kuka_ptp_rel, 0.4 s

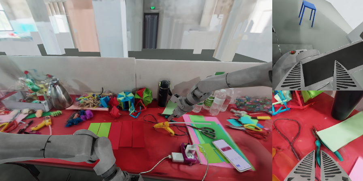R joints 53 -42 -136 -78 101 -32 8, 650 -223 21, 34 24 -91, 57 -82 0, 14. L joints -6 63 97 -136 -39 38 -45, 110 -6 2, -51 -51 -69, -86 32 39, 100. Base. Camera 42 26 612, 87 0 -49, 0 -100 -1

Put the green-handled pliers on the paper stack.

R: PTP_REL {A1 0.85, A2 -1.23, A3 0.05, A4 -1.68, A5 -0.16, A6 -0.07, A7 -0.19}
R: GRIP(0.0)
L: GRIP(100.3)
